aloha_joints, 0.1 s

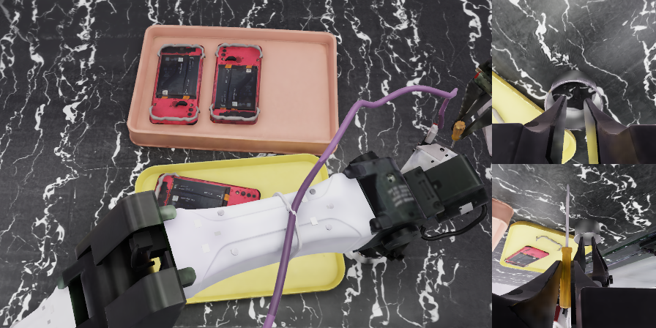R joints -9 114 107 -92 -9 46, 323 -301 158, -12 17 -98, -82 -57 1, 10. L joints -70 139 123 -51 -13 -28, 210 -196 47, 35 -29 -89, -63 -77 0, 20. Camera -6 -7 710, 44 0 -90, 1 -100 0
[-1.220, 2.419, 2.153, -0.883, -0.234, -0.483, 0.22, -0.151, 1.985, 1.874, -1.606, -0.158, 0.810, 0.12]

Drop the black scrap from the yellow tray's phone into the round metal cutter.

[-1.221, 2.425, 2.160, -0.893, -0.227, -0.475, 0.23, -0.151, 1.985, 1.874, -1.606, -0.158, 0.810, 0.00]
